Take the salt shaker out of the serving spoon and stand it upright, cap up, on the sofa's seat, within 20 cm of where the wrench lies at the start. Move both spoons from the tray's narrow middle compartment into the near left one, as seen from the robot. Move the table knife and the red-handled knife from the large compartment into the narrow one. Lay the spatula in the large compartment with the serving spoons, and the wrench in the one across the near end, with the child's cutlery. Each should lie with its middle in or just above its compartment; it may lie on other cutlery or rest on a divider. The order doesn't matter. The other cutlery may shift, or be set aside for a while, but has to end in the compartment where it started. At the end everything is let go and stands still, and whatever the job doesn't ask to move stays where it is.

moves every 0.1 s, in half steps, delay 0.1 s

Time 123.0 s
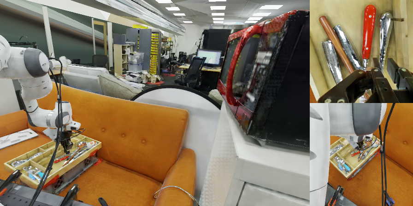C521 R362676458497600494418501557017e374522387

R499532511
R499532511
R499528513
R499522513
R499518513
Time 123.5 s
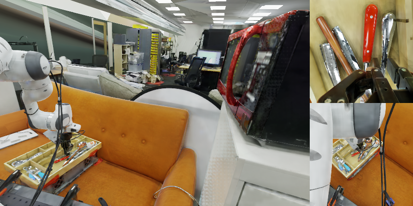C521 R362679457497600494418501557017e374524387

R500514513
R500514513
R500514513
R499514511
R499512506
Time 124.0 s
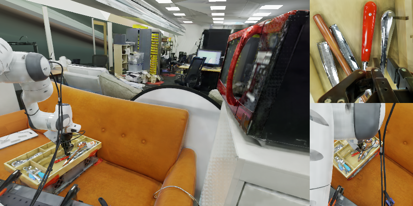C521 R362680459496600495418500557017e374525387

R498506504
hold
hold
hold
hold
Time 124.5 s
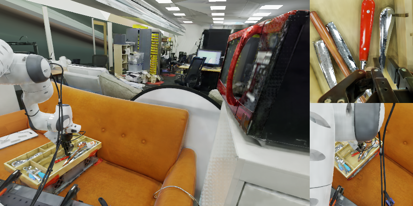C521 R361680459496600496418499557017e374527387

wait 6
R501502498500502500482
R501502498500502500482
R501502498500502500485
R499502497500500500487
R499502497500500500487
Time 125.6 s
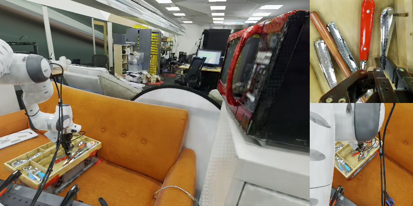C521 R361680459496600496418499558012e375527388

R499502497500500500487
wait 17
R501494498496498503490
R501488498493498506490
R499482497489492508490
R499476497487486509490
R497476496488472507490
R498476499490458506490
R495476496493452506490
R494476495496448505490
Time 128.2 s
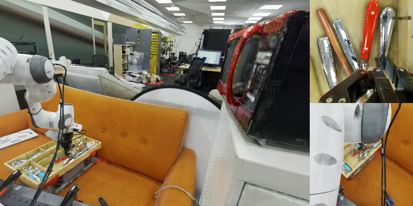C521 R361679458494599491411499546012e377527388

R494476490496460505490
R492474483494470504490
R492470474491480505490
R493468463489486504490
R488464455489488504490
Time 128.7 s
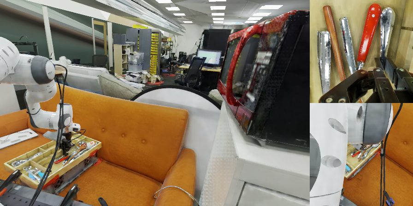C521 R359680457494599489405497533012e378526388

R485460447488490503490
R483456441488492503490
R483454441488492503490
R483450441488494503490
R484448444487496505490
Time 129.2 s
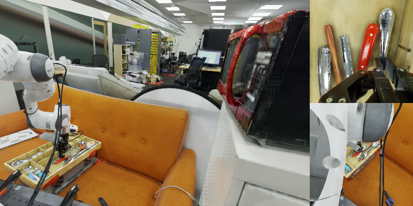C521 R355679450492599485405497531012e378523388

R485444447485500504490
R484440448484502506490
R486430454485506504490
R488422459487508505490
R487402467493510501490
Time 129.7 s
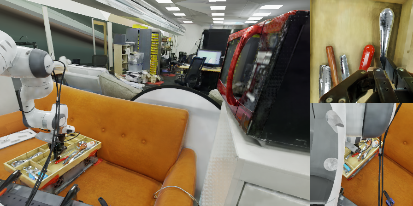C521 R352675443490597480405498532012e377518387

R487382472498510499490
R460388481500510500490
R436400490501510498490
R438424491499508497490
R438462491499506497490
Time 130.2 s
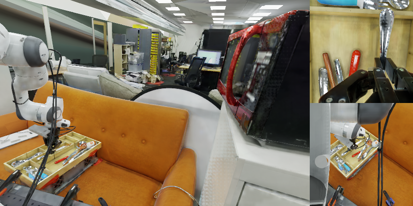C521 R344663443489598482407497538012e375510385

R444488492497506496490
R464496496496504498490
R479512503
R490520506
R497526507
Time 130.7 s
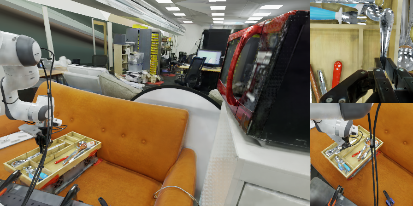C521 R335665441489598481408498539012e370510384

R498522508
R498516510
R497510512
R497506512
R498506510
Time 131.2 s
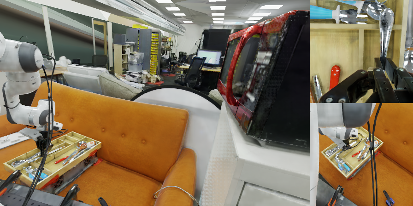C521 R335670441489597480408498540012e370515385

R498506510
R498506508
R498504508
R498502508
R501500507
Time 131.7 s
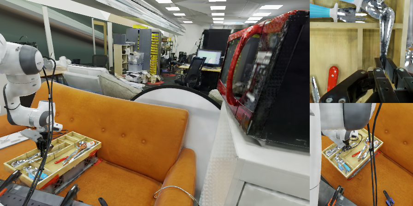C521 R335672441489597480408498540012e370517385

R501498507
R501496507501502498514
R501496507501502498506
R501496507501500498506
R502494505
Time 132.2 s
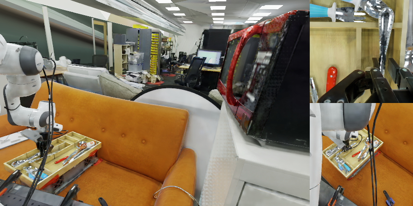C521 R335673441489597481408498540018e369518385

R503494504
R504494500
R504494500
R504494497
R502494496
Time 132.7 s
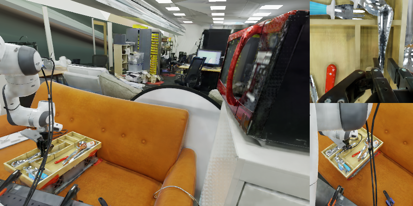C521 R335672442490598481408498540018e369518385

R502496496
R502494496
R500494496
R500496496
R502496496
R502496496
R501496498
R501496498
hold
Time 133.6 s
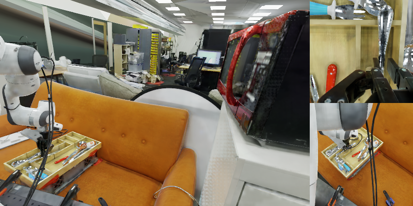C521 R335672442490598481408498540018e369517385

hold
hold
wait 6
R502474501
R504450502
R523436502503506499512
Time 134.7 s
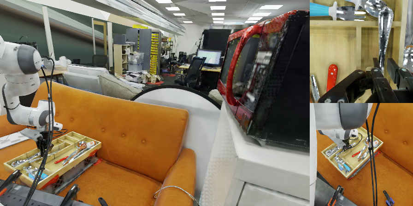C521 R335670442490598481408498540018e369515384

R542428500506512496512
R570448493511522492509
R582468490513528491500
R577486487513528491500
R566500487513530491500
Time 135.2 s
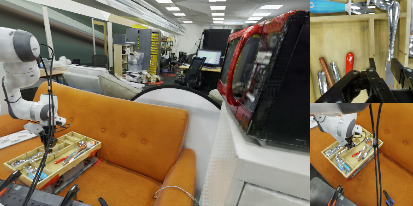C521 R346661443492599487412500548030e371506382

R551504491515528492500
R540506495515526492500
R525504498512520493500
R513508500509514495500
R505510503506510496500
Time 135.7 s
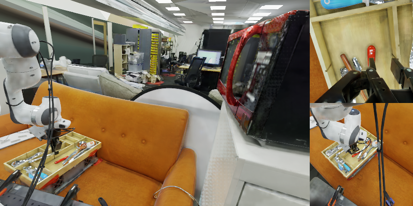C521 R356663440495600493418500558030e372503382

R502514505505508498500
R503516508505508498500
R503520508505506498500
R503524508504506500500
R500526509504506500500
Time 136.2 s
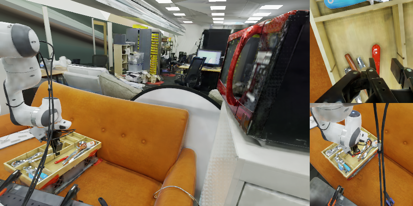C521 R357663440496600494419500559030e372503382

R498524510504506500500
R497522512504506500500
R494518513504504500500
R493518514504504500500
R493516514504504500500
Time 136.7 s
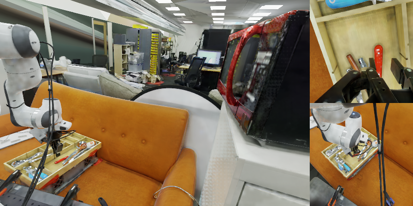C521 R358664439496600494419500559030e372504382

R494516513
R492514512
R491510509
R492504507
R494500504
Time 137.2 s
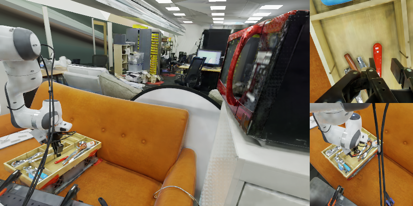C521 R358666441496600496421499561030e372505383

R496498500
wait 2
R502498496
R502498496
R502498496
R502498496
R502498496
R502498496
R502498496
R503516495500492500500
R503532493500484500500
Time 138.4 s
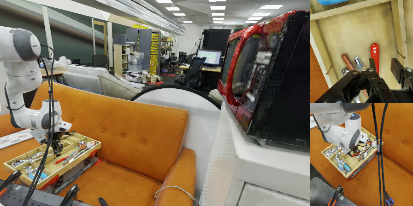C521 R357667441496600496420499560030e372507383

R503534493499484502500
R504540497501484503500
R502540505501486503500
R501532512503490504500
R499530513503492504500
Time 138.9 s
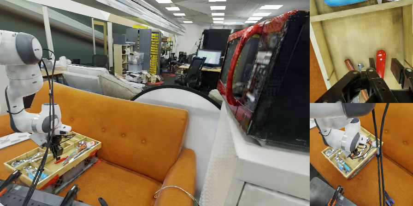C521 R358672438497600495416501555030e372509384

R499530513503494504500
R499528513503494504500
R499528511503494504500
R499528511503494504500
R499528511
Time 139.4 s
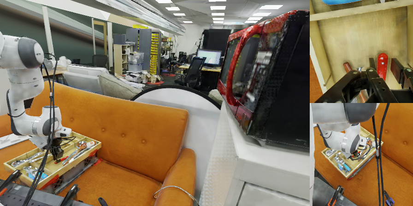C521 R357676438497600495416500554030e372513385

R499528511
R501522512
R501516512
R500510513
R500508513
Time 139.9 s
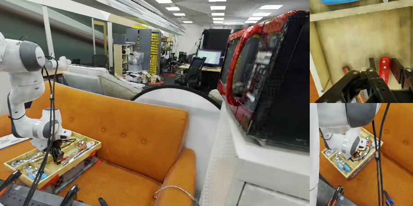C521 R357678438497600495416500554030e372515385

R500506513
R501506512
R500506509
R501506507
R498504504
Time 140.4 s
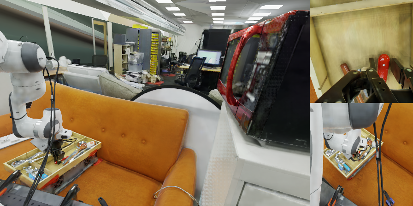C521 R358679439496600496415499552030e373516386

hold
hold
hold
hold
hold
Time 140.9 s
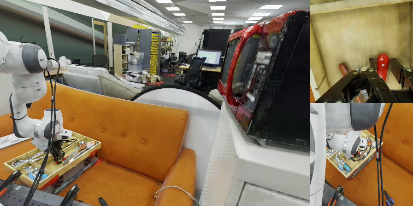C521 R357679439495600496414498552030e373517386

R501498498499502497470
R501498498499502497470
R501498498499502497473
R502500496499502497482
R502500496499502497482
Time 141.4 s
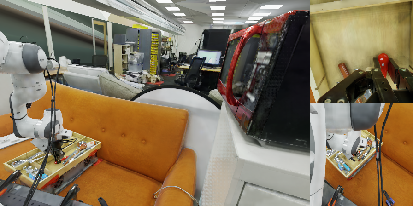C521 R357679439496600496414498552017e373517386

R504500497499502497482
R504500497
R504500497
R504500497
R504500497
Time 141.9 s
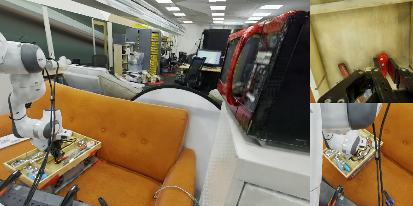C521 R357679439497600496415499552017e372517386

hold
hold
hold
hold
hold
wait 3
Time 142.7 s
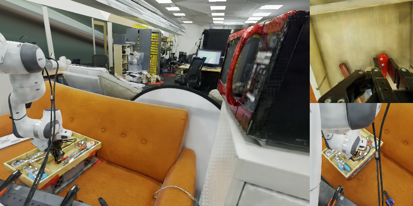C521 R357679439497600496415499553017e372516386

hold
R498492499496500503490
R498484499493500506490
R491480487492500507490
R480478477495500506490
R465476466497498507490
R456474453499498506490
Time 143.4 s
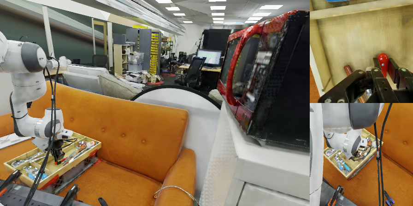C521 R357679436496600491415501553017e373515386

R457466451496498509490
R460460454496498509490
R466446464487500514490
R471434469481500517490
R473428472477500520490
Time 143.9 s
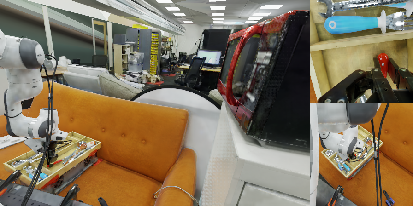C521 R351675427492598484415502553017e374511385

R477428474478498523490
R473438468484498519490
R466448460491496515490
R460458453495496511490
R457462446498496510490
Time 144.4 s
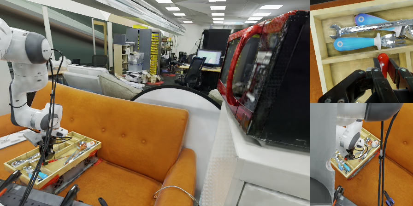C521 R348667421484595472416502554017e379505384

R458460449498496508490
R462454454501496507490
R468434469513494501490
R474416481522490495490
R471424519522486495490
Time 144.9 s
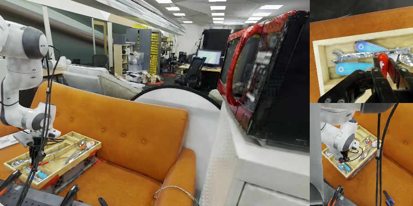C521 R342662413483594471414501551017e378500382

R465436552518484495490
R469456576512484497490
R473488587508484497490
R477510586505486498490
R480522575504488500490
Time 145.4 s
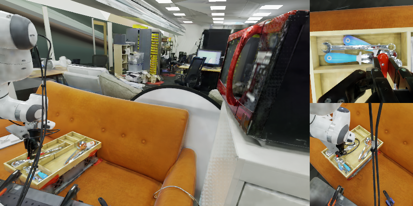C521 R336654421487596475410499544017e374496379

R484542557504490500490
R488552541504492500490
R488552530504494500490
R490544526504494500490
R491536524504494500490
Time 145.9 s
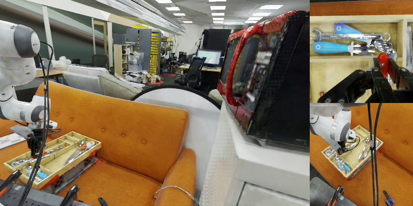C521 R335661426487596474409499542017e373502381

R493528525506494501490
R493526523506494501490
R493524523507494499490
R493526523507494499490
R493524523507494499490
